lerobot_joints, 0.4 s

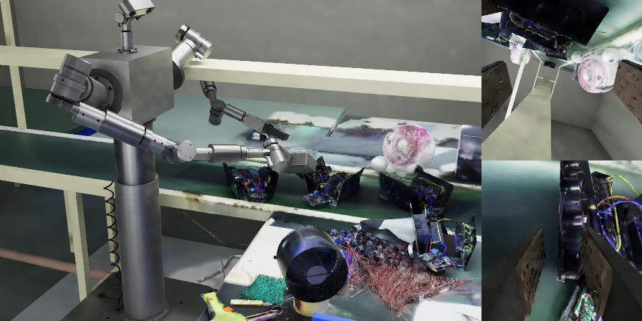R joints 165 -123 -102 -21 55 36 -60, 498 311 85, 25 76 -60, 97 -15 22, 26. L joints 119 63 -52 -124 69 49 54, 372 439 182, 94 0 -35, -11 95 -30, 78. Camera 934 -1616 857, -32 88 -34, 94 34 0
{"right_j1.pos": 165.2, "right_j2.pos": -122.8, "right_j3.pos": -102.4, "right_j4.pos": -21.4, "right_j5.pos": 54.7, "right_j6.pos": 35.6, "right_j7.pos": -60.0, "right_grip.pos": 33, "left_j1.pos": 119.4, "left_j2.pos": 62.6, "left_j3.pos": -52.1, "left_j4.pos": -123.7, "left_j5.pos": 69.5, "left_j6.pos": 49.4, "left_j7.pos": 54.0, "left_grip.pos": 100}

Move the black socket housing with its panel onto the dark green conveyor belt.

{"right_j1.pos": 159.9, "right_j2.pos": -120.2, "right_j3.pos": -104.5, "right_j4.pos": -33.1, "right_j5.pos": 49.4, "right_j6.pos": 41.3, "right_j7.pos": -53.0, "right_grip.pos": 32, "left_j1.pos": 119.4, "left_j2.pos": 62.6, "left_j3.pos": -52.1, "left_j4.pos": -123.7, "left_j5.pos": 69.5, "left_j6.pos": 49.4, "left_j7.pos": 54.0, "left_grip.pos": 100}
